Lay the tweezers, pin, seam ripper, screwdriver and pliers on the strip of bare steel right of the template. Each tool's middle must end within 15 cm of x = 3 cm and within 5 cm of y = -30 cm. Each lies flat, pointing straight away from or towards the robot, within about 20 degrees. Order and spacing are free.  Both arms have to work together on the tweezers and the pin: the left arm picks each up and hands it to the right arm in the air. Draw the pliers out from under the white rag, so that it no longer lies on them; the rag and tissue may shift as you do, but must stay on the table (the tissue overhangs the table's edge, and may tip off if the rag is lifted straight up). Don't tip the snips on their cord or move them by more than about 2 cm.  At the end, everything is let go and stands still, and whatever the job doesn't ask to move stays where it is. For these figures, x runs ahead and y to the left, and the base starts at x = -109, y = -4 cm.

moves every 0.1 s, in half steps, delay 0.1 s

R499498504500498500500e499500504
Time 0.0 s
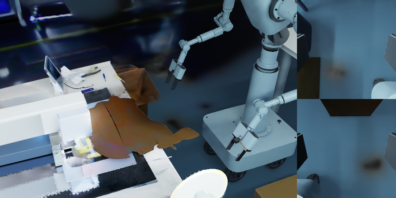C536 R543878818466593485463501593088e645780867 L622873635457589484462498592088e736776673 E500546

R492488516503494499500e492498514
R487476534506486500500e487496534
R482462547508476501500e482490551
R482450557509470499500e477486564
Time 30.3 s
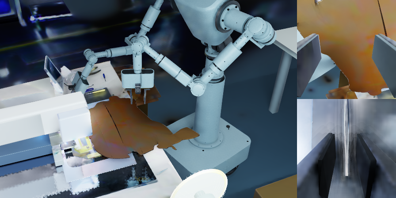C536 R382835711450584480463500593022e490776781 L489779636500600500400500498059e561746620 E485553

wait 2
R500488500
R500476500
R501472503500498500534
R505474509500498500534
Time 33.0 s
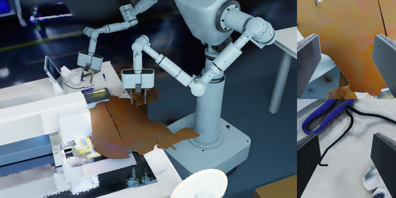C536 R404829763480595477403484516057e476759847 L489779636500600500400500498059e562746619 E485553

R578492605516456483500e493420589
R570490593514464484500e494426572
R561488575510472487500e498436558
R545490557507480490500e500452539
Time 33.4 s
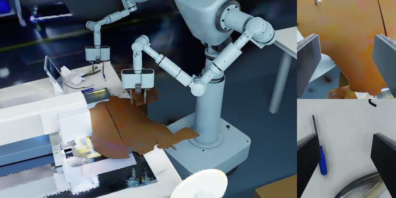C536 R421827784498599484401495484057e475743865 L489779636500600500400500498059e562746619 E485553

R525494533504488495500e499472522
R510498513e499490508
hold
hold
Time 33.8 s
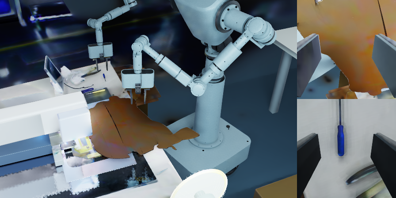C536 R425826790502599487403499476057e475737870 L489779636500600500400500498059e561746620 E485553

hold
hold
R502512501504500500474
R505524502508500501474
R506526501508500501491
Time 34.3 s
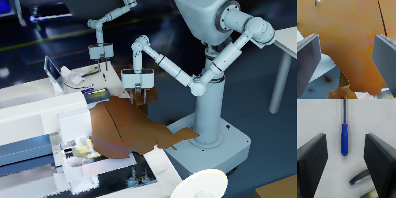C536 R427828791503599489403500475037e475738870 L489779636500600500400500498059e561746620 E485553

R506526501508500501500
R506526501507500503500
R504516500
R503518499503500499500
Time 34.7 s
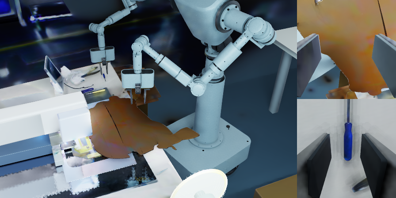C536 R428833791501600495403500475032e475741867 L489779636500600500400500498059e561746620 E485553

R502524501
R502520501502500501500
R500514500
R500514500
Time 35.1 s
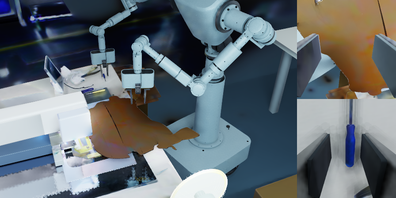C536 R429837791501600496403500475032e475743866 L489779636500600500400500498059e561746620 E485553

R500508500500500500468
R500502500500500500468
R500500500500500500487
R502500501500500500492
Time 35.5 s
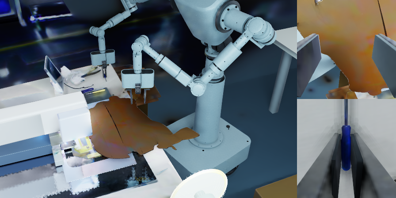C536 R428838791501600496403500476010e475744865 L489779636500600500400500498059e561746620 E485553

R500500500500500500492
R500500500500500500492
R500490500
R500480500
R497476497
R495476491
R494476489
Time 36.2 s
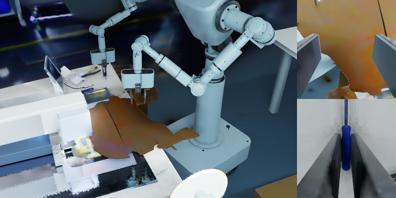C536 R428835791501600497403500475010e475743866 L489779636500600500400500498059e561746620 E485553

R493474490
R493474490
R495480491
R496492494
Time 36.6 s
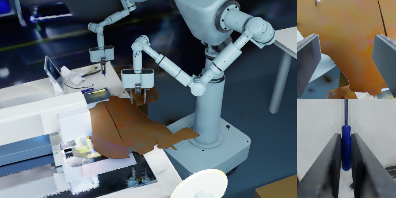C536 R427830789501600497403500475010e473743865 L489779636500600500400500498059e561746620 E485553

R498498499
hold
hold
R490500493499504502492e497506492
R466500478499514506492e495522476
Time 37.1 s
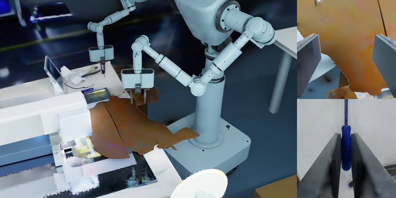C536 R427829788501600497403500476010e473744863 L489779636500600500400500498059e561746620 E485553

R435498460498528510492e491542452
R410494441493542512492e488556429
R399492427490554513492e488564407
R398492420491562511492e487566387
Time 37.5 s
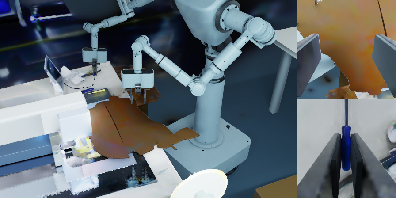C536 R411828779491599495400491502009e471752852 L489779636500600500400500498059e561746620 E485553

R405494414490568509492e486562369
R420498408488570503492e489554357
R443500402488570497492e491542347
R467502400490568493492e494528346
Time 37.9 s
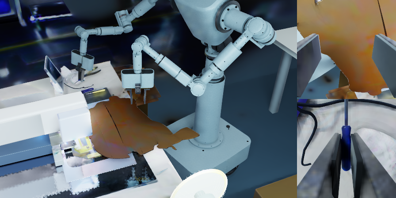C536 R391827763483598496416488553009e468764824 L489779636500600500400500498059e561746620 E485553

R491508397492562488492e500516351
R510508399494552484492e502502361
R522506405496544485492e506494378
R529504419499536488492e509492401
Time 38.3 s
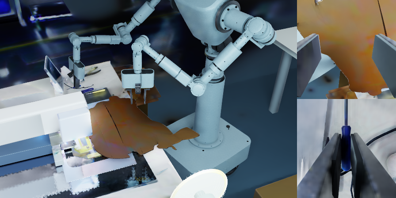C536 R389829743490600498449497586009e467767794 L489779636500600500400500498059e561746620 E485553

R528502438500524491492e508490427
R518500460499512493492e503492458
R507500484e501496483
hold
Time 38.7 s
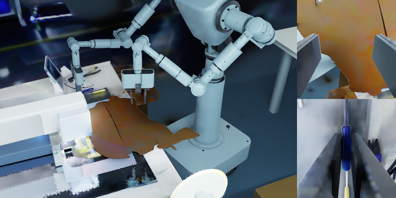C536 R394830731496600498462500593009e469766779 L489779636500600500400500498059e562746619 E485553

hold
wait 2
R500512500
R500524500
R502528501
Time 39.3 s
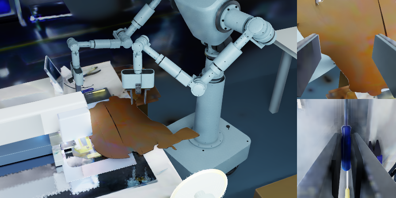C536 R393831731496600498463500593009e469766779 L489779636500600500400500498059e562746619 E485553

R503526499
R504520502
R502514501
R500514500
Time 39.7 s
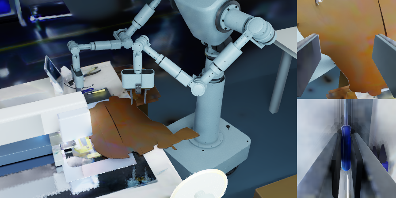C536 R393835731496600498463500593009e469766779 L489779636500600500400500498059e562746619 E485553

R500508500500500500520
R502502501500500500520e506502492
R500500500500500500509e506502492
hold
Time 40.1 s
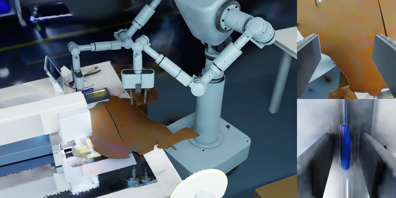C536 R394837731497600499463500593029e470767778 L489779636500600500400500498059e562746619 E485553

hold
hold
R500488500
R500476500
R500484500
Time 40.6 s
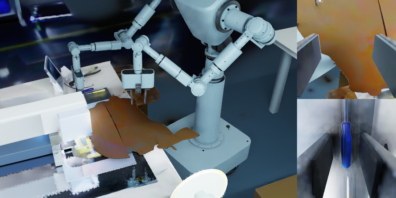C536 R394836731497600499463500593029e470767778 L489779636500600500400500498059e562746619 E485553

R499486506500500500540
R500478509500500500540
R500474511500500500526
R500476511500500500505
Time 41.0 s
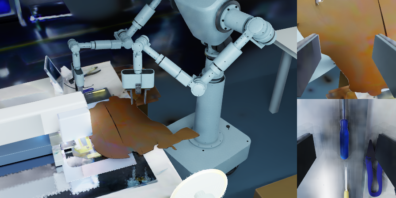C536 R394831733497600499463500593072e470767779 L489779636500600500400500498059e562746619 E485553

R500476511
R499486506
Re508502492
Re509502491
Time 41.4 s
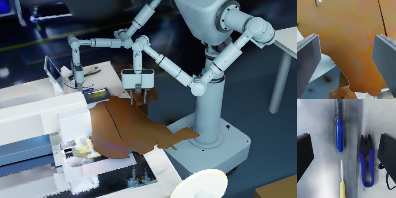C536 R394828734497600499463500593072e470767779 L489779636500600500400500498059e562746619 E485553

hold
hold
hold
R500500504e504502502
R502502514497494501500e510508507
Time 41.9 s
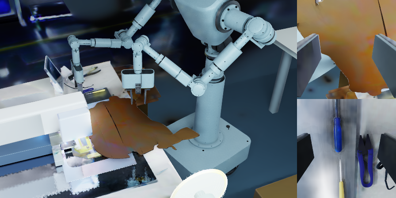C536 R394828735497600499463500593072e470767779 L489779636500600500400500498059e562746619 E485553

R503502532496490500500e518512514
R504502550494488499500e521516522
R502502564491486500500e525518528
R503502582493484501500e532520532
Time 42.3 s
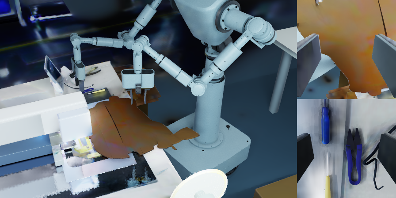C536 R394828742497600494455504589072e474770782 L490779636500600500400500497059e562746619 E485553

R504502598494484504500e534520537
R508502611496484505500e537522540
R512500621498484505500e537520540
R511496623499486506500e535516540
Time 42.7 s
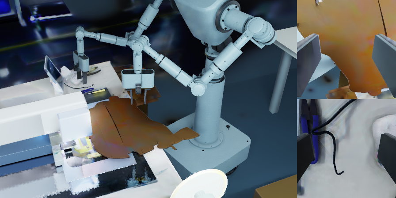C536 R395827763495599489442506581072e481774790 L490779636500600500400500497059e562746619 E485553

R513498622501488507500e533514539
R516496612501490507500e532512536
R516494597504492506500e526508531
R513496574505494504500e519506522
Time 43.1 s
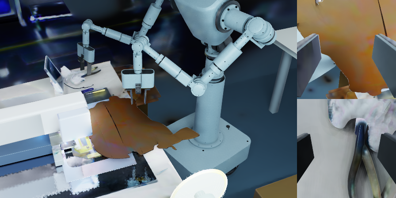C536 R398826788490599489434502575072e488777798 L489779636500600500400500498059e562746619 E485553

R509498543e510502511
R503500517e503500503
hold
hold
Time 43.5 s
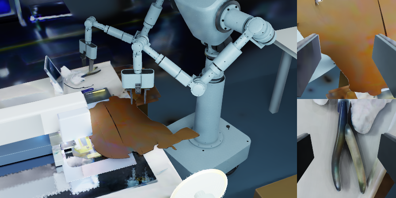C536 R399825796489599490433500574072e490777800 L489779636500600500400500498059e562746619 E485553

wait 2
L499504497e503502497
L501516487500508500500e509504489
L503530473500516500500e518508475
L505544459500520500500e525508463
L508556447501526498500e532510453
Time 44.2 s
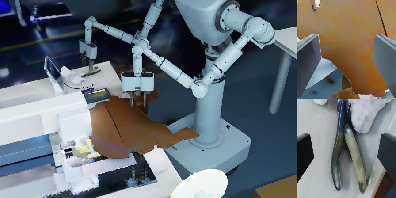C536 R399825796489599490433500574072e490777800 L489783632499600500400499506059e564747615 E485553

L514564434501532498500e538508445
L521570424501534498500e545508439
L527574416499536497500e551506435
L532576409498538499500e555504435
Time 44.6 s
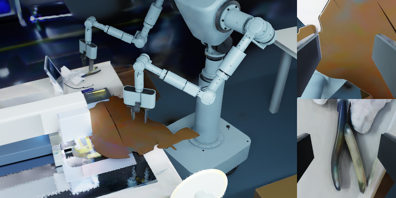C536 R399825797489599490433500574072e490777800 L492797618500600501405500532059e573748604 E485553

L539576403500538500500e560502433
L545572399501536498500e561496435
L549566399501536498500e560492439
L549560404500534500500e560490444
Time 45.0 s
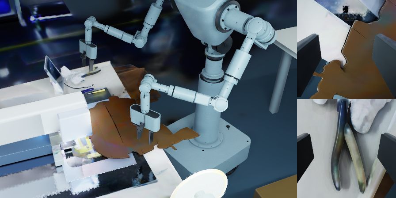C536 R399825797489599490433500574072e490777800 L499813597500600501419499559059e585748590 E485553

L551554405497530501500e558488447
L550546413497526501500e553486454
L547538424498522499500e545486463
L538528438498518499500e535488470
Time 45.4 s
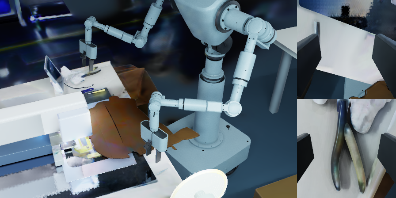C536 R399825797489599490433500574072e490777800 L509824578499600500435499576059e597746579 E485553

L529518454498514499500e527490479
L518510473500508500500e516494488
L507504490e507498494
hold
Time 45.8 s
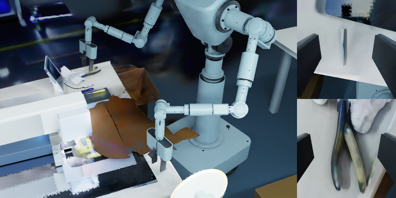C536 R399825797489599490433500574072e490777800 L514827570499600500442500582059e602744575 E485553

hold
hold
hold
R507510503503500497500 L500508500500500500469
R514520508507500494500 L502516501500500500469
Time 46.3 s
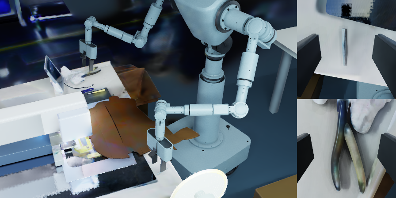C536 R400826797489599491433499574072e490777800 L514828570499600500442500582051e602744575 E485553

R514522508506500492500 L504518502500500500486e502524521
R514522508506500492500 L503520499e500528524
R513522510508500492500 L501520503
R514522508508500492500 L503518503
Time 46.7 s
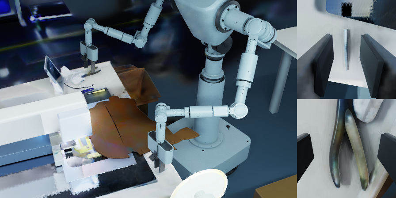C536 R403830799495600496433499574072e490777801 L515832570500600499443500582030e602748578 E485553

R507512505504500495500 L502512501
R505516504502500496500 L502516501
R505524504503500497500 L500524500e497520521
R504516502 L502516501e497520521
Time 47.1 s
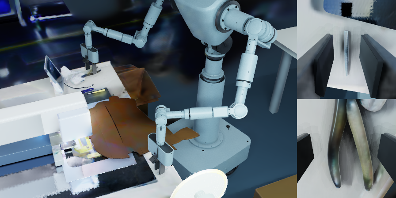C536 R405835801499600500433500574072e490777801 L515835569499600499443500582029e602749579 E485553

R503510499 L501510503
R500510500 L499510502
R500510500 L499510502
R500508500 L500508500
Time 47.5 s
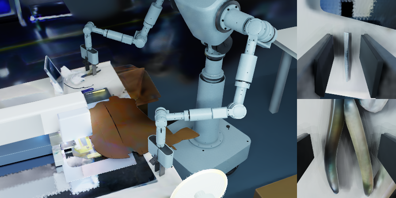C536 R404836801499600500433499574072e490777801 L515838570500600499443500582029e602752582 E485553

R501504498498500499460 L500504500500500500472
R503500499500500500460 L500502500500500500472e500510511
R500500500500500500460 L500500500500500500489e498508510
R500500500500500500460 L500500504
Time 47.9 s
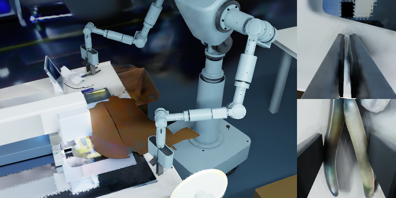C536 R404837801499600500433499574048e490777801 L515838569500600499443501582005e602752583 E485553

R500500500500500500460
R500502500500500500460
R502488501505500493490 L499494502
R504476502510502487490 L499486502
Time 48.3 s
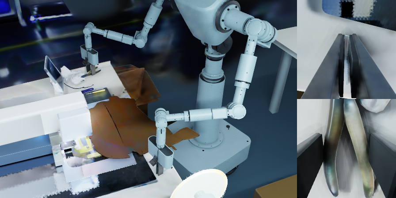C536 R405837801500600501433499574048e490777801 L515838569499600499443500582005e602753583 E485553

R500474500512502488490 L499484502
R501472498515502485490 L496480505
R503472499516504483490 L494476508
R498480499509504489490 L498484505e497510512
